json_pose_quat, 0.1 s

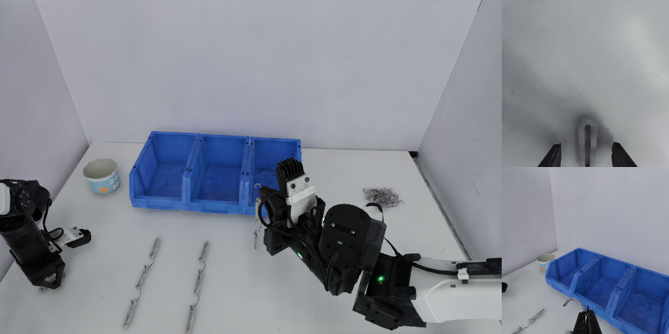R 273 -23 298, 83 56 -2, 56 -83 2, 3. L 273 451 18, -2 0 -100, -63 -77 1, 42. Camera -133 0 706, 76 1 -65, 2 -100 2
{"right": {"position": [0.273, -0.023, 0.298], "rotation": [0.199, -0.680, -0.216, -0.672], "gripper": 0.003}, "left": {"position": [0.273, 0.451, 0.018], "rotation": [0.003, 0.942, -0.336, -0.011], "gripper": 0.042}}

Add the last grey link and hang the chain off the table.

{"right": {"gripper": 0.001}, "left": {"position": [0.270, 0.450, 0.012], "rotation": [0.001, 0.942, -0.336, -0.007]}}
